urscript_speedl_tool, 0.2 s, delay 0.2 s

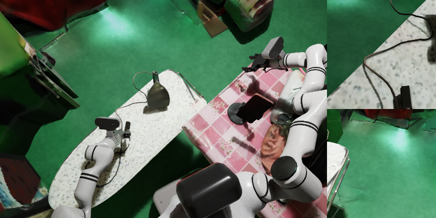R 400 1032 508, -45 82 35, 57 -3 82, 64. L -188 1124 200, 12 91 41, 99 -8 -11, 30. Camera 1211, 0 96 27, 100 0 0

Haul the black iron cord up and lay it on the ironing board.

speedl(in_tool([0.000, 0.000, 0.000, 0.00, 0.00, 0.00]), a=5) # right
rq_move(0) # right
speedl(in_tool([0.024, 0.001, 0.106, 0.00, 0.00, 0.00]), a=5) # left
rq_move(138) # left
